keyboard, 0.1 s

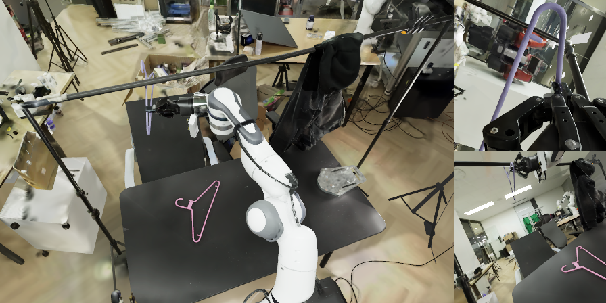R -290 719 832, -99 0 -12, 5 -92 -38, 6. Camera 1380, 1 76 65, 100 -1 0

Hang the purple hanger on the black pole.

> d1 s7 q1 x6
